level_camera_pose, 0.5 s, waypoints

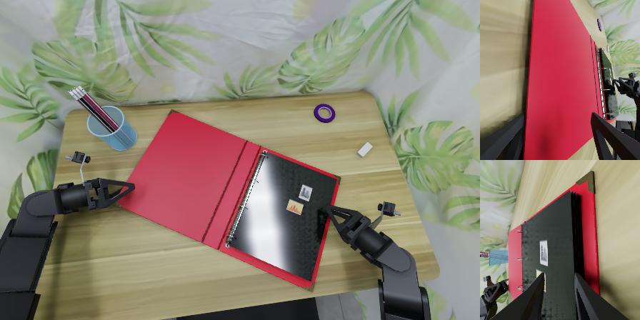R 272 579 76, -49 52 70, 51 82 -26, 32. L -270 582 139, 82 45 35, 55 -80 -24, 68. Camera 620, 5 93 35, 100 -5 0
R568645269451552570551582474032 L433646285582545535555420476068

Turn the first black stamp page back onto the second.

R563629270442536573534592482032 L433646285582545535555420476067
